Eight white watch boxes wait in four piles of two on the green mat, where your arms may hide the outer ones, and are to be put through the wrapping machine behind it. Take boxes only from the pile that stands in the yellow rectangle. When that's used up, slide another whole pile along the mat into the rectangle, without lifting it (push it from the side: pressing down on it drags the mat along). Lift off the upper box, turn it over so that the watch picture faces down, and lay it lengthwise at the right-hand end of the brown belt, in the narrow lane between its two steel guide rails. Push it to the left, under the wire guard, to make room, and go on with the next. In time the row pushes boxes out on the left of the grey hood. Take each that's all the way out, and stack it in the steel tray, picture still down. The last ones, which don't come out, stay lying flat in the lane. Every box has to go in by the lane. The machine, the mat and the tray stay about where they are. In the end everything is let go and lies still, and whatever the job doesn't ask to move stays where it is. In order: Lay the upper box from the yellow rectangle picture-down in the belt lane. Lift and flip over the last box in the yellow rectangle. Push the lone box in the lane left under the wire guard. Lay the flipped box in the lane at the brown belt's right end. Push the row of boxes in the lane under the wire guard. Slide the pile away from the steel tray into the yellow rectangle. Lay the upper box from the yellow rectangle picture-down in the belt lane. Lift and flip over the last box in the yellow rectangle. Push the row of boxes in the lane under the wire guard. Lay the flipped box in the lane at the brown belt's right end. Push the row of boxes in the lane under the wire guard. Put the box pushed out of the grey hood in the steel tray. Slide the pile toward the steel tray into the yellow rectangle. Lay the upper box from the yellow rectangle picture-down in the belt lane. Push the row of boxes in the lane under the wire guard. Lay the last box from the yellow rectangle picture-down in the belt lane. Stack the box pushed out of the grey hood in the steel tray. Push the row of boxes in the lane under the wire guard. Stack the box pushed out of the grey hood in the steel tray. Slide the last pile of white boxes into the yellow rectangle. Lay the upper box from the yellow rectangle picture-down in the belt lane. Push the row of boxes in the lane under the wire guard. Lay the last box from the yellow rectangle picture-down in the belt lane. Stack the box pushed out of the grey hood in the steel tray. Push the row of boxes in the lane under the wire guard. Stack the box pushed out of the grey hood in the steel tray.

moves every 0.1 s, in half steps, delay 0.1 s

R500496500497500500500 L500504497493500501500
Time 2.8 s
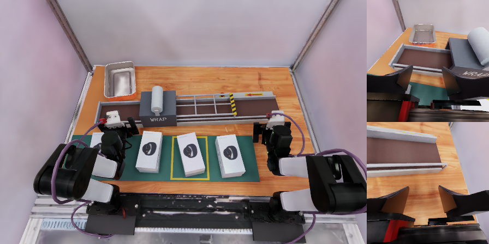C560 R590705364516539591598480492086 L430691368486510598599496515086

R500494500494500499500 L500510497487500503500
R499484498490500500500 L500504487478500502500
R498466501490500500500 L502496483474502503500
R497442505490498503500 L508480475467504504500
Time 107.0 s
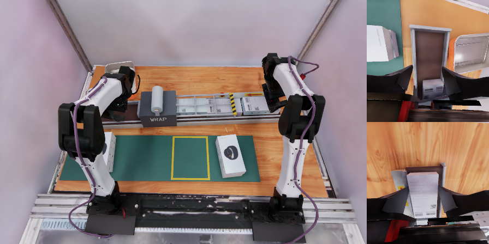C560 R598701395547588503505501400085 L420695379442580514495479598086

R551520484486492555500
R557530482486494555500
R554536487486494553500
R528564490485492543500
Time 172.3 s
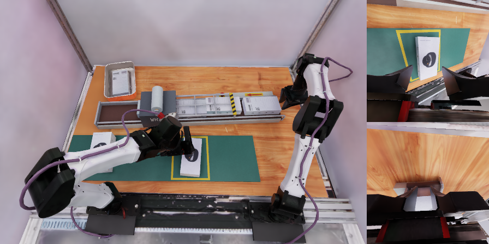C560 R613704395515599499504499400036 L498696335544578544589455491086

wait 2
R486498501500500503500 L505510503502498506500
R472494500501502504500 L509520508505494509500
R459492500501502507500 L517538505503496516500
R452492498500504510500 L520558496500498523500
R440494499501502514500 L513550497501498520500
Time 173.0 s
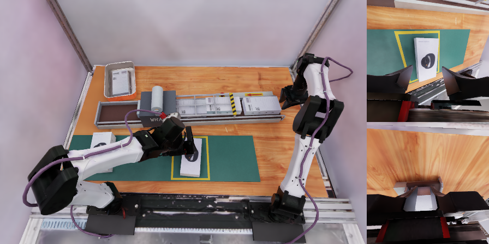C560 R612703395514599500503499400036 L500697335542579545590457491086

R433502497498502517500 L503534500501498514500
R432506498499502518500 L497514505503496507500
R428506499498502520500 L495508507504496505500
R419510501499500518500 L495510504
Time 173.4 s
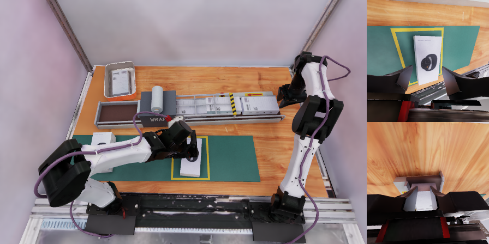C560 R608702395513599501502501400036 L501701335538581545592462491086

R414510502498500517500 L494510502
R409512499497500515500 L494510499
R396512499497500518500 L496512498
R383512495495498519500 L496522495497498513500
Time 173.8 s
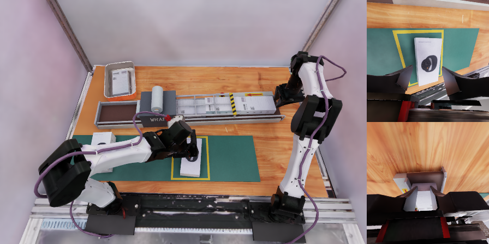C560 R605701396513599503501503400036 L501701335537581546592462492086

R373514492495498522500 L498532494497496518500
R369514490495498522500 L501536492497496525500
R369514487492500522500 L501534489497496531500
R368514486492500522500 L498526491499498537500
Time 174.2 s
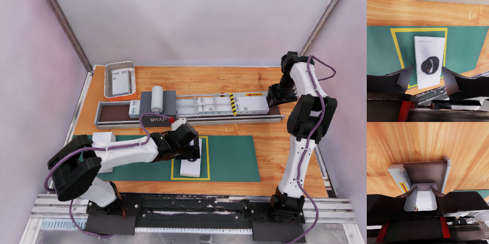C560 R596701396514599503501503400036 L503706335531583546595469492086

R367516484490500523500 L494522492500498541500
R368516480490500523500 L485518494502498547500
R368516480489500524500 L478518492502500550500
R367516481489500524500 L476514496502502544500
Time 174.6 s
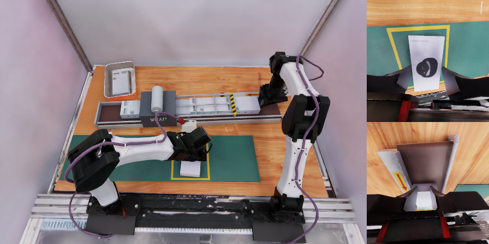C560 R586702396513599503501503400036 L505709334516587547599486491086

R367512484490500523500 L475512497501502540500
R367512484490500523500 L468508498500502526481
R371512483489500522500 L459504497500502516481
R382512485491500520500 L457502494499502508486
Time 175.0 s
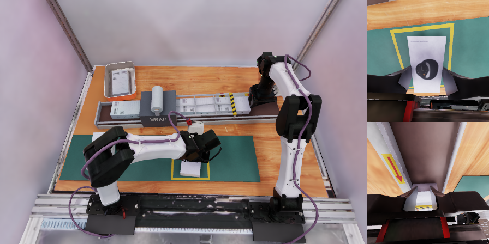C560 R575702395512599503502503400036 L505710335504587548599501490080

R395512484491500520500 L457502494498502507489
R413516485491498518500 L461492490495502507489
R429516488491498518500 L466482486492502506489
R458514495497496515500 L474464487492502499490
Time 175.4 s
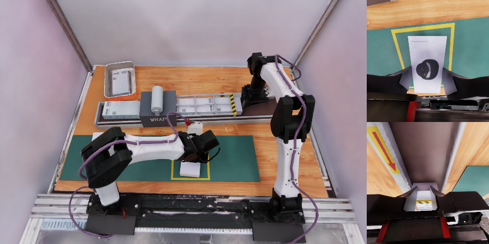C560 R566701394510599503503503400036 L505710334505587549599500490079

R477510503503494513500 L481444489491504492490
R499502511514492512500 L498430494492506478490
R521492516523494510500 L510426500492508468490
R536474522538494505500 L525428506490512456490
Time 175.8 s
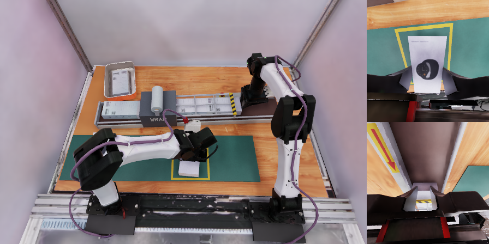C560 R566701394509599505503505400036 L504705334510588547599495489079

R545456530548496500500 L536434510488514450490
R539444523554490500540 L547440514486514444490
R527438517557484500540 L553444514485516443490
R510444500554474503539 L555446514485516440490
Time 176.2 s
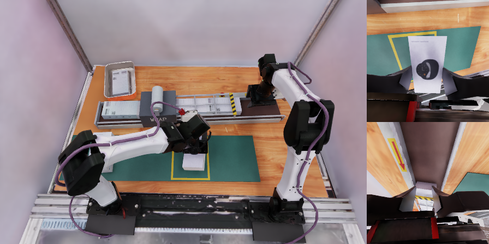C560 R572695394507597525505524403060 L509695337530585543595472489079

R497448487551466505511 L558442518485516437490
R485448479549458509507 L559432519489518435490
R478446476547454511500 L563420521492518432490
R476446473548452512500 L562416519490518431490
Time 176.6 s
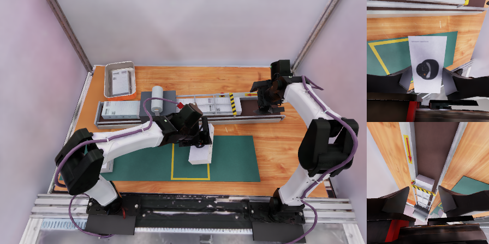C560 R574686387501589546515545412085 L516691342551578537585449489079

R473446470547450511500 L558416518490520431490
R471448464547448511500 L553420514489520429490
R471446464547448511500 L550424514489520432490
R469446461547446511500 L548428512489522432490
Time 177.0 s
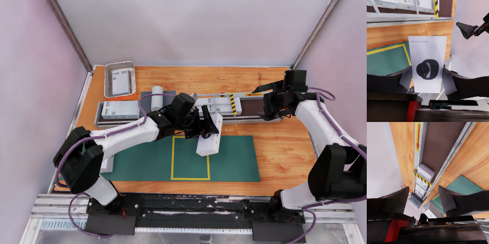C560 R573677379487577562528563428085 L523681348572561533567426489079

R469446458547446511500 L548428512489522432490
R468446457547446511500 L543426512489522432490
R467446452547446511500 L538424513490520434490
R470448450546446512500 L536424512490520434490
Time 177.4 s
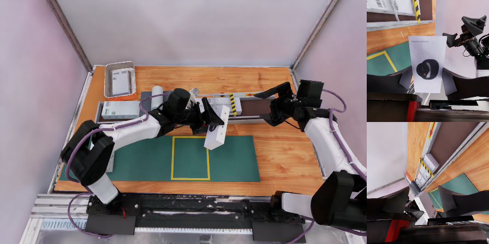C560 R571669371471562573537577448085 L530675352587541526544411492079

R470448447546448512500 L533426512491518435490
R472450456544454513500 L527434511489518439490
R470452465544462513500 L524438511490518444490
R456462490539472520500 L518450509492516455490
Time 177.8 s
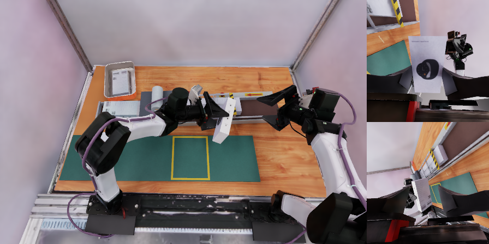C560 R569661363455546577539587471085 L536671357596520522520402499079

R448474509533482525500 L512456506497514464490
R453482518523488522500 L505452503503512472490
R455490518516490520500 L501446502507510477490
R463492515510490515500 L497446500511508481490
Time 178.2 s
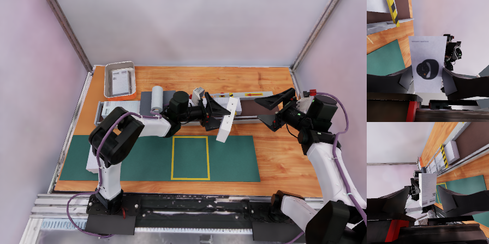C560 R565659362448532579533593484085 L539672358598510519509401507079

R469502509507490512500 L494454499512508486490
R471510505503490510500 L493460498511508488490
R474516506500492510500 L493464498510508490490
R474518506499492508500 L493466498510506490490
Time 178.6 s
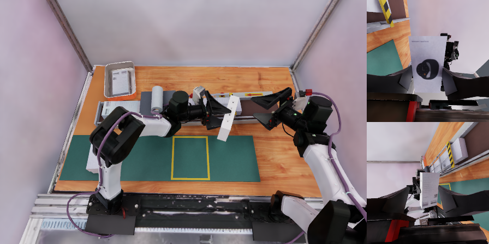C560 R561658363445527579529595488085 L540670358598507518506400507079

R474518506499492508500 L494470499509506492490
R477520506498492507500 L496478498506504495490
R483520508497494505500 L497486497
R489518509498496504500 L499492496
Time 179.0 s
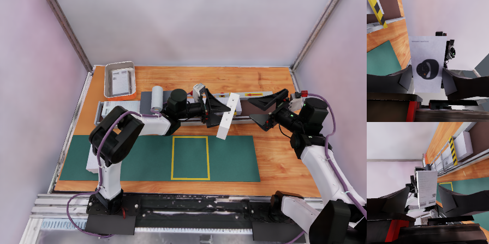C560 R558659362443525578526596488085 L539666358599503515502400503079

R492518509 L499496498
R492518509
R492516509
R491516508
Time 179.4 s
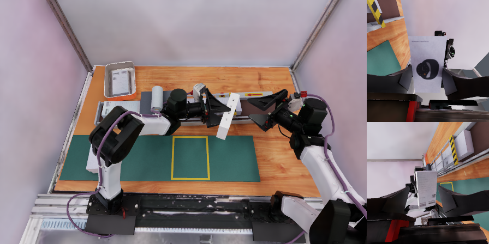C560 R558659362443525578526596489085 L539666358599502515502400503079

R492516506
R495510504
hold
hold
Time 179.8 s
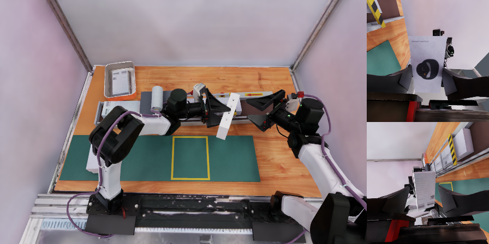C560 R557662363442525577525596487085 L539666358599502515502400503079

hold
hold
hold
hold
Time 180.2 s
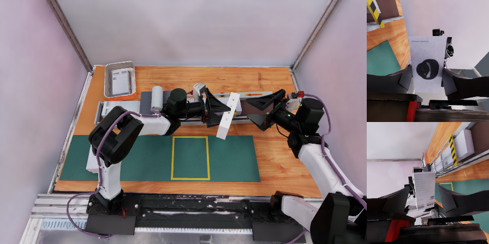C560 R557661363442525577525596488085 L539665358599502515501400502079

L500504500
L501506502
L500504500
hold
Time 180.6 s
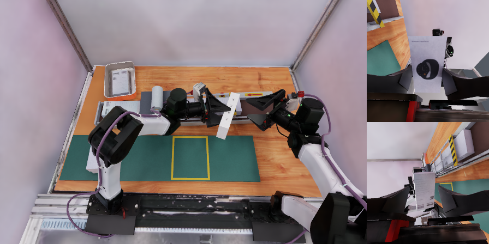C560 R557661363442525577525596488085 L539665358599502515502400503079

hold
hold
R482486512500496503500
R463474525501494504500
R450482527499494506500
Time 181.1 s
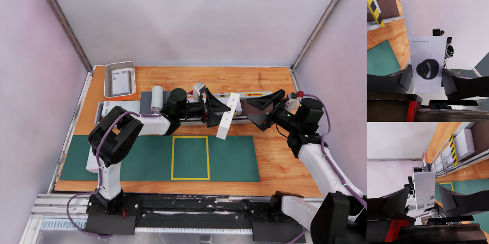C560 R556662363440525576525596487085 L539666358599502515502400503079

R451488529501500504500
R468496524504504502500
R479504522504508499500
R495508519506508498500
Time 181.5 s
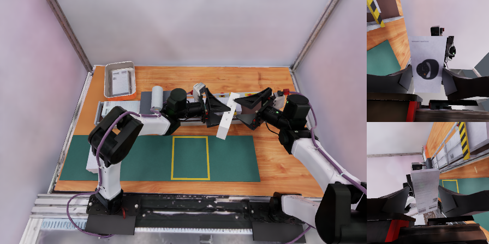C560 R547663364435527571523596485085 L539666358599502515502400503079

R504514515506508498500
R508520509504506499500
R508524507503506500500
R506518508504506505500
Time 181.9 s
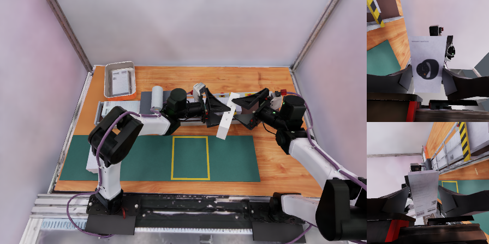C560 R545665365435526572523596486085 L539666358599502515502400503079

R505514509508506509500
R502512509510506515500
R500510510511508520500
R499502511512508524500 L500494500
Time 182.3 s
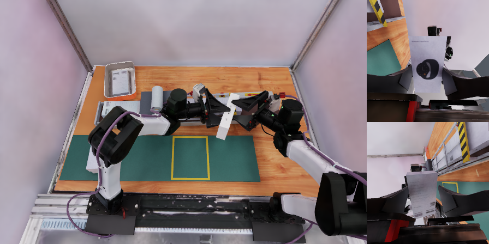C560 R545667366435521573518598488085 L539667358599504515503400505079

R497494513514508527500 L501490502505500496490
R496486511513506528500 L501490502505500496490
R496480508510506528500 L500490500505502496490
R499480506508506519500 L502490499505502496490
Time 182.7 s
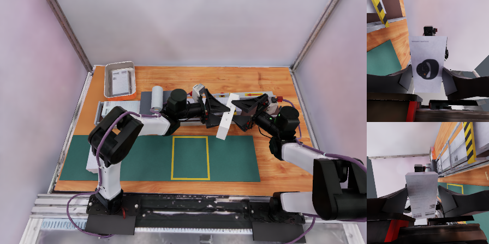C560 R544668367434510574506600492085 L539667359599504516503400505079

R501482504506506513500 L502492499
R504486505505506506500 L500496497
R507492505504506505500
R507498505504506502500 L502504499
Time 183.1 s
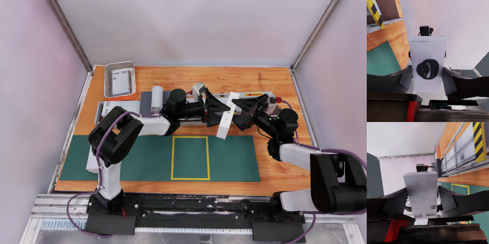C560 R543666367433504574499600494085 L539665358599501516501400502079

R507500505503506500500 L502506499
R507500505503506500500 L502506499
R507498505 L501506502
R505498503 L501506502
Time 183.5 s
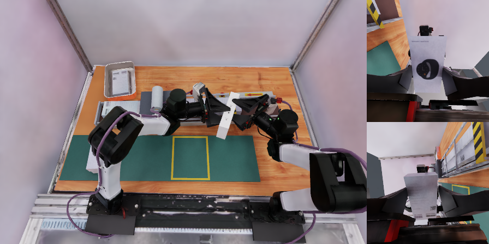C560 R543666367434503575499600495085 L539665358599501515501400502079

L501506502
L501504502
L501504502
hold
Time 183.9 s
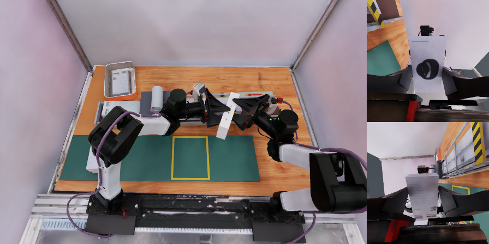C560 R544666367435503576498600495085 L539666358599502515501400502079

hold
hold
hold
hold
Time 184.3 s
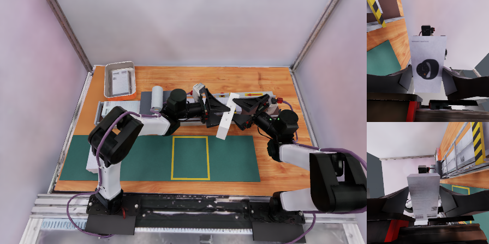C560 R544666367435503576498600495085 L539666358599503515502400503079

R500500500500500500481 L500498500
R503500500502500499481 L500500497
R503502500502500499486 L502500499500500500514
R500502500500500500488 L500502500500500500508
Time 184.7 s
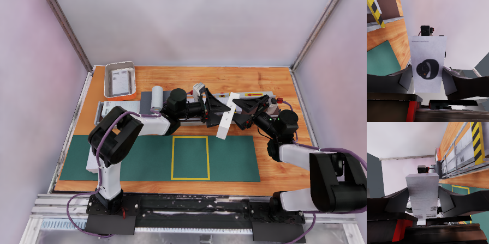C560 R544666367435503576498600495079 L539666358599502515502400503079

R499502498500498500488 L500502503500498500507
R497498500500498500488 L498502504
R503500500500500500490 L497502505
R507500502 L493504508
R520510509495506497490 L485506520498494501500
R535518515491512495490 L477508532498490501500
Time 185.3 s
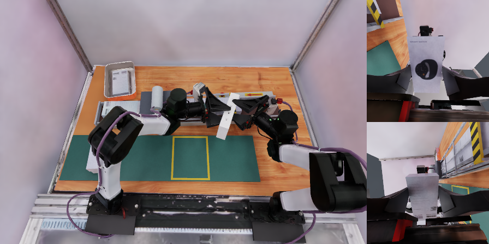C560 R544667367435503576498600494079 L539665358599502515502400503085

R549534519478518489490 L458512547493482508500
R556546522468522482490 L443516556490474513500
R560548524461526475490 L425514553484466521500
R560536526461526470490 L412510540479460528500
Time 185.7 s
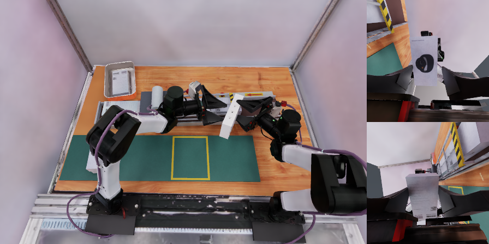C560 R550672369442514580501599483079 L534666364598505521504400505086

R557512529465524466490 L407522518470458537500
R558502528467524465490 L404542505464458542500
R559506525464524465490 L401558505460456545500
R560512521462524466490 L396568504456454548500
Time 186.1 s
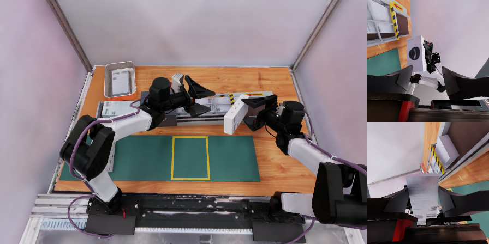C560 R558677373456537582512593465079 L521656368591514539511401510086

R561514518461526467490 L394580506456454548500
R562514517460526466490 L392588503456452548500
R562518517458526467490 L392596503458452547500
R564522515455526467490 L392600500458452547500
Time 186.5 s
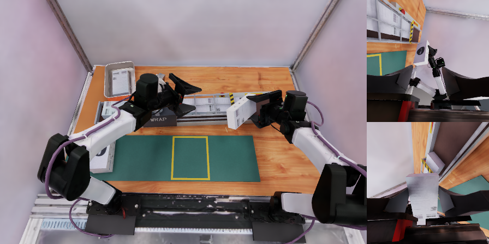C560 R565679377472556578520583447079 L507656369578532554522406524086

R561522512455526467490 L389602499458454547500
R560518511457526465490 L387600496458454547500
R560516508457526465490 L385594498458452547500
R561514505456524464490 L387584496461452544500
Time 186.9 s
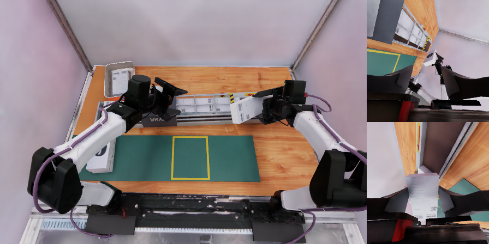C560 R574683380491574566522566429079 L493662370558552563530415542086

R558512502454524465490 L387570496464452544500
R557512500454524465490 L385566495465452543500
R556510496453524464490 L383564492464450542500
R558510492451526465490 L382564490464450542500
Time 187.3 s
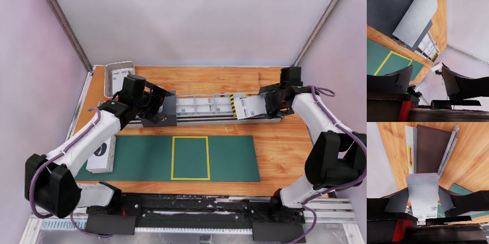C560 R582686384510586550523547415079 L479667370535567565534426558086

R556508493451528465490 L379564487463450543500
R556506493454528465490 L379562487463448543500
R556508493454528465490 L381564486463448543500
R555508494454526465490 L381574486460448543500
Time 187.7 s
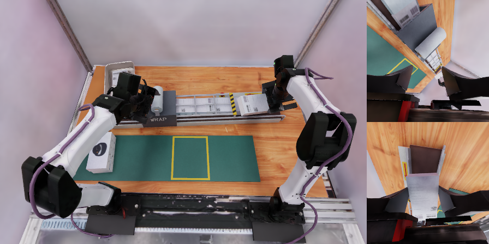C560 R589689388528591530518525405079 L465669371511577563531437571086

R551512500458524467490 L381580483460448543500
R549514504461524470490 L380580481460450543500
R539516504469520474490 L383580479463450543500
R533512506475516479490 L383578476463450543500
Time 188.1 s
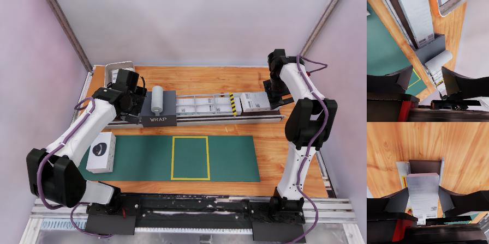C560 R595694394541591512510508401079 L451675372486583553524450583086

R524500491482510484490 L383578473464450544500
R518484481486506486490 L382574472464452544500
R513476472488504489490 L386570476465452543500
R511472476491504489490 L390564478467454542500
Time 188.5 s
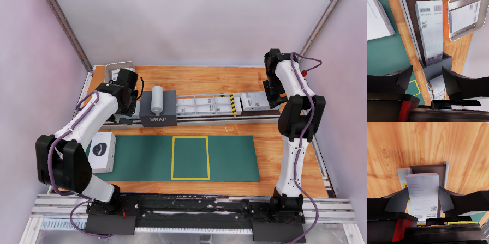C560 R598698397545589505505502400079 L438682372464585539513463592086

R509474480492502491490 L403560488470458537500
R509476482494502492490 L416556491472466533500
R507482484494502492490 L434546489476474524500
R505490483493500495490 L451540491479482519500
